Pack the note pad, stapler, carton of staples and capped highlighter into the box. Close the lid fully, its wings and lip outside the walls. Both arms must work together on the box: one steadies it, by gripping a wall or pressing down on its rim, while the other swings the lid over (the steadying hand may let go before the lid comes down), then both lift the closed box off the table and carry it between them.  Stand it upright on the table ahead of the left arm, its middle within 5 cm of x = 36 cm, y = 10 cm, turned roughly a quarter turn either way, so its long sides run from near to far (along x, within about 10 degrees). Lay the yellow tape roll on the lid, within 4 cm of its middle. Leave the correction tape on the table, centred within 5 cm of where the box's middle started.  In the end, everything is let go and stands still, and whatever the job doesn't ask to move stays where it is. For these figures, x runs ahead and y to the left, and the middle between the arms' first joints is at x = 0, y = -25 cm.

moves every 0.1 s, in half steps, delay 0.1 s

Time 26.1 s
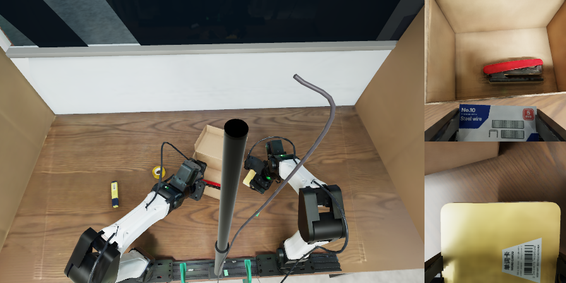C556 R553737362473594519557499582079 L494718351528580553590498457051

L518518551492490506490
L513514559494488506490
L511512569494488508490
L514516587494488508490
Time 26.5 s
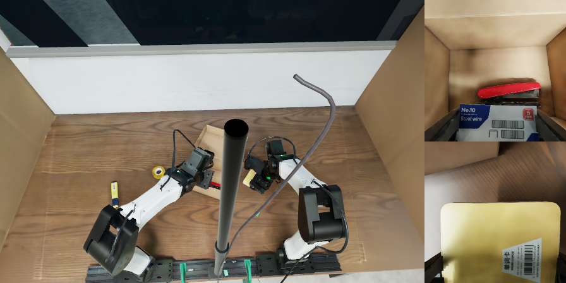C556 R553737362473594519557499582079 L500719359526582551591497459051

L503518564496490508490
L497540556498492508490
L496558554498494510490
L495568558498494510490
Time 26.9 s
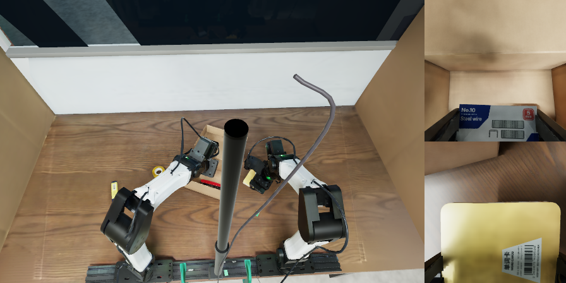C556 R553737362473594519557499582080 L504721371523584550593497462051

L486582535497496512490
L481588513498498510490
L476600497495498512490
L469604481489498514490
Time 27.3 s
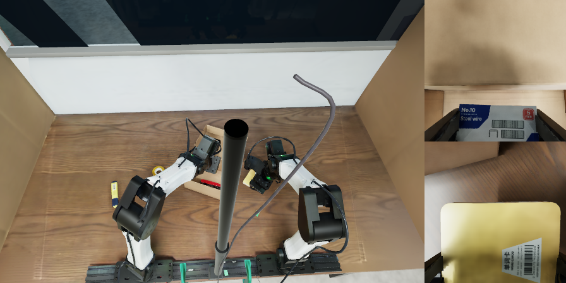C556 R553737362473594519557499582080 L506728378523582552593497463051

L463620474487498515490
L465620476489498514490
L465612478489498514490
L465608474487498515490
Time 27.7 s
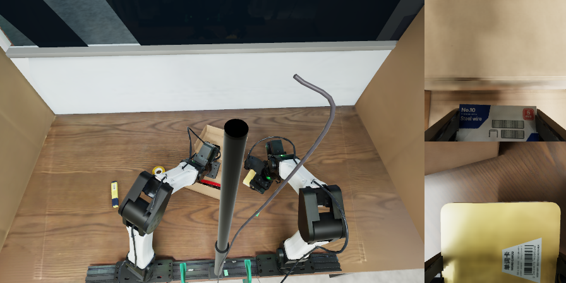C556 R553737362473594519557499582080 L506739378523583551593497463051

L467596478491498514490
L479560487496498510490
L486530491498498506490
L486520491498498506514
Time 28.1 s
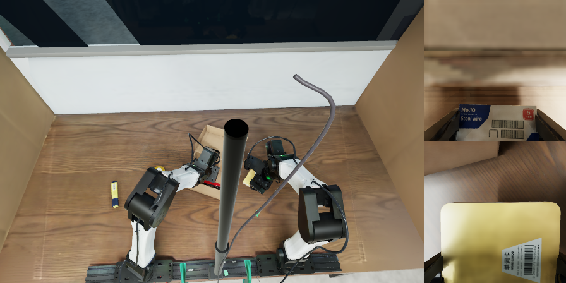C556 R553737362473594519557499582080 L505747377522584550593497463051

L486520491498498506513
L486520491498498506510
L486520491498498506500
L486520491498498506500
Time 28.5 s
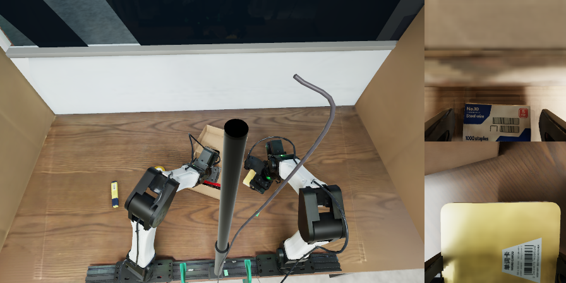C556 R553737362473594519557499582080 L505747377522584550593497463062

L486520491498498506500
L488520491498498506500
L488520489496498506500
L492486492
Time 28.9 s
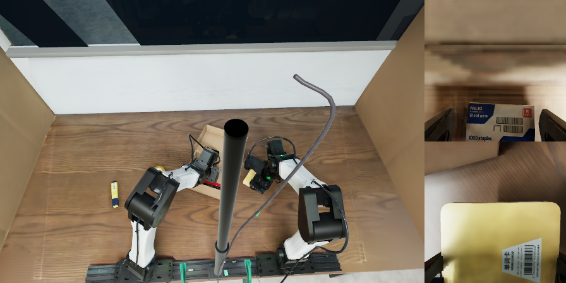C556 R553737362473594519557499582080 L504747377521584551593499464062

L496450496498500502500
L500400500
L511344519512500493500
L522352533519500489500
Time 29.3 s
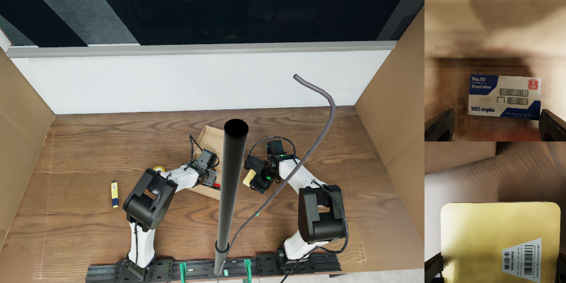C556 R553737362473594519557499582080 L501746372515589543594501465062

L499358530519496487500
L464376506506492490500
L438402491500490492500
L436414495506490490500
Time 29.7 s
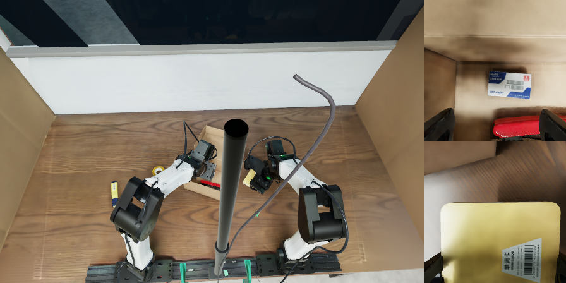C556 R553737362473594519557499582080 L497731372514589544595501468062

L439436485502492492500
L451464476498498496500
L447474472496496496494
L439470471496494494494
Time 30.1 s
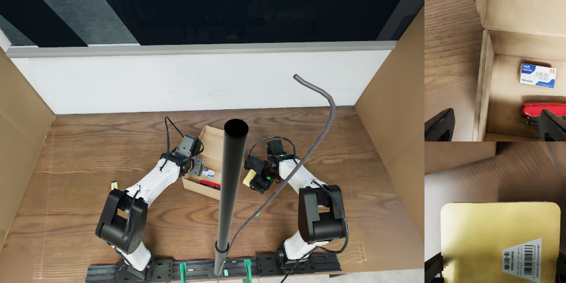C556 R553737362473594519557499582080 L486723371511588546597501475061

L431460473498492492500
L429460475500490492500
L429468473498490494500
L427478471496492494500
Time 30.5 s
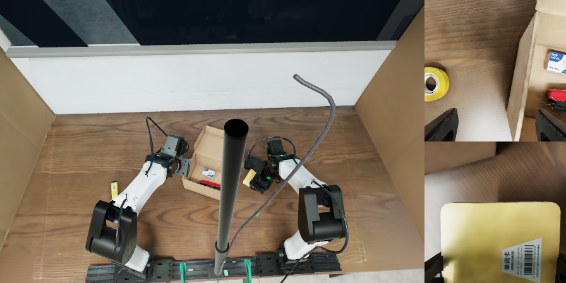C556 R553737362473594519557499582080 L473719367507589545599500484057

L427486473496492494500
L427492473498492494500
L429496471498494496500
L429500471498494496500
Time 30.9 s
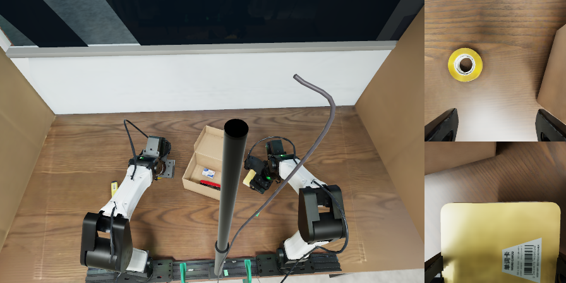C556 R553737362473594519557499582080 L458719364503590543600500494057

L429504471498494496500
L429506471498494496500
L431510473498494496500
L433512477500494496500
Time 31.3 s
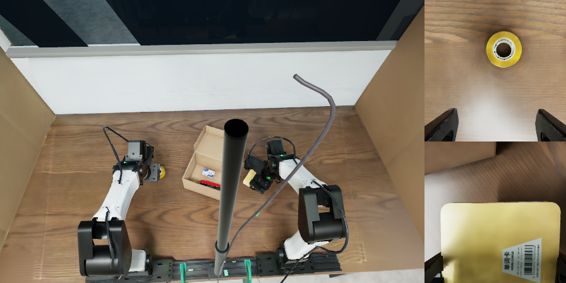C556 R553737362473594519557499582080 L444721360499591540600500503057

L435514479500494496500
L463504488
L460506490502500496500
L453514488502498496500
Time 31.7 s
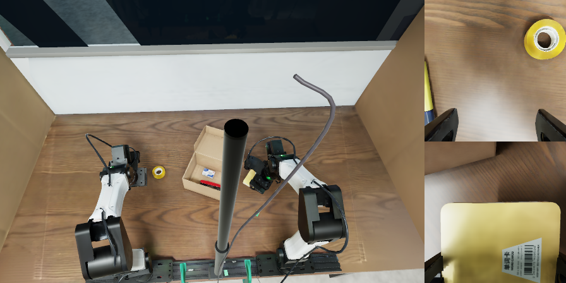C556 R553737362473594519557499582080 L432725356495592538599501510057

L435522483500494496500
L461520486
L461522488500500496500
L453522488502498496500
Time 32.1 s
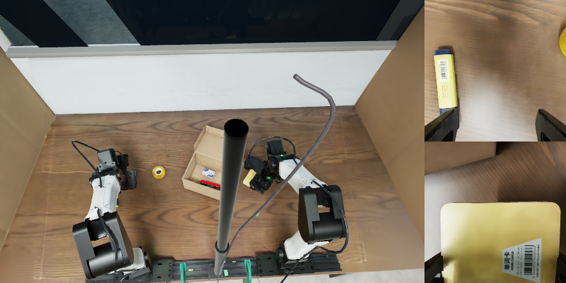C556 R553737362473594519557499582080 L422727354492592538599502516057

L437528483500494496500
L461522488
L470524493500502496500
L474526497502502496500
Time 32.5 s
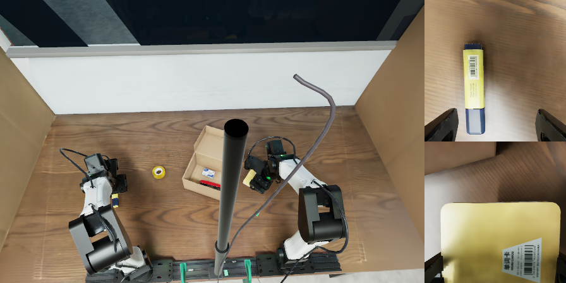C556 R553737362473594519557499582080 L412731352489592536597503522057

L470528493500500496500
L478526493
L484520497500502494500
L488516499502502494500
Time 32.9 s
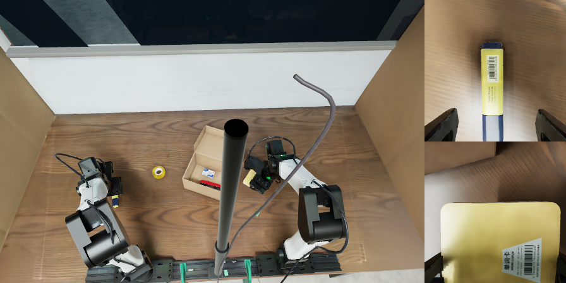C556 R553737362473594519557499582080 L406736351487593535597504525057

L492512500502502494500
L498512502504502494500
L504514504504504494500
L508518504502504494500
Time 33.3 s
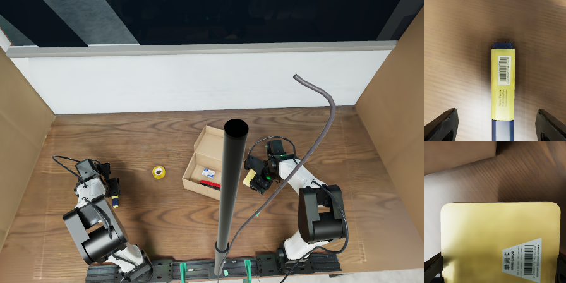C556 R553737362473594519557499582080 L403738350486593535597504526057

L508520504502504494500
L508514504502504494500
L510508502502504494500
L508502502502504494500
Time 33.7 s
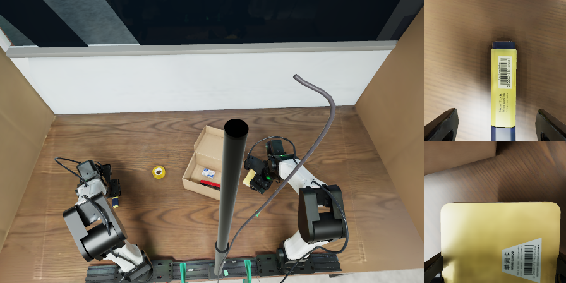C556 R553737362473594519557499582080 L403741351487593535597504526057

L508500502504504494500
L508500502504504494500
L508500502504504494500
L506498504502504496500
L504498504
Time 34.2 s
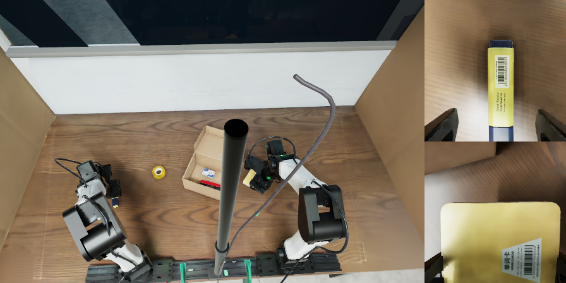C556 R553737362473594519557499582080 L404741350488593535597503525057

hold
hold
hold
hold
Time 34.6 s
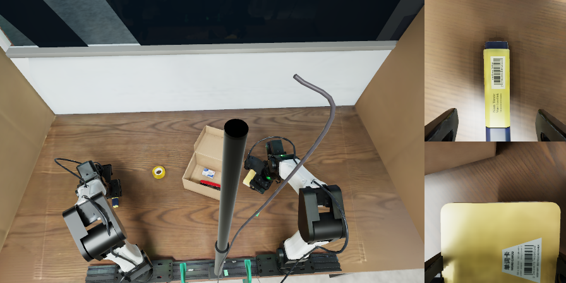C556 R553737362473594519557499582080 L405741351490593536597502524057

hold
R490472502498512500490 L498514504498494498500
R482444501496524498490 L500532506494492498500
R484442509500522498490 L500528506496492498500
R479430521506530496490 L498526506496492498500
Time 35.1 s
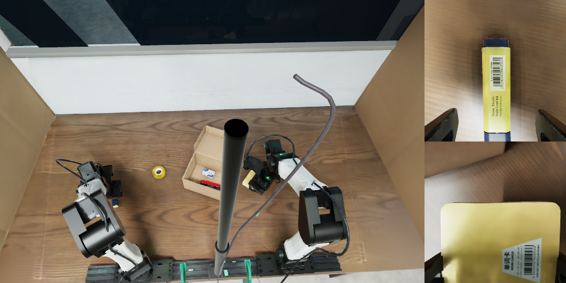C556 R551733360474595517560502580080 L405744351491594534597500524057

R477428515500538496490 L494526508496492500500
R475434513498536496490 L496528506496494500500
R471436521500544494490 L496526504496494500500
R465442518496550494490 L498524504496496500500
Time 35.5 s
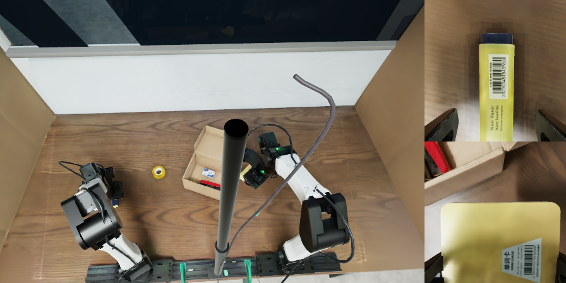C556 R547723360478596518570502571080 L404749351493595532597499526057

R455444518496556494490 L500522500
R451448524498560494490 L500518498496498498500
R447468526498562494490 L500512498496498500460
R445482525498564494490 L502510498496498500460
